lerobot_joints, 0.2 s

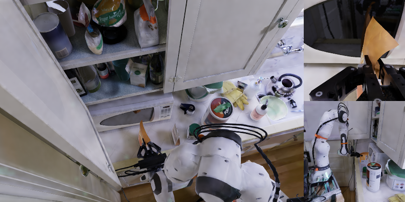R joints 12 25 18 -148 -129 101 -7, 524 102 139, 91 -35 -22, -37 -92 -8, 8. Camera 223 304 1314, 35 -29 -89, -64 -77 0
{"j1.pos": 12.1, "j2.pos": 25.0, "j3.pos": 17.9, "j4.pos": -147.5, "j5.pos": -129.1, "j6.pos": 101.2, "j7.pos": -6.7, "grip.pos": 10}

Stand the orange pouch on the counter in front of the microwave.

{"j1.pos": 12.4, "j2.pos": 27.1, "j3.pos": 17.1, "j4.pos": -148.1, "j5.pos": -132.5, "j6.pos": 98.6, "j7.pos": -3.6, "grip.pos": 0}
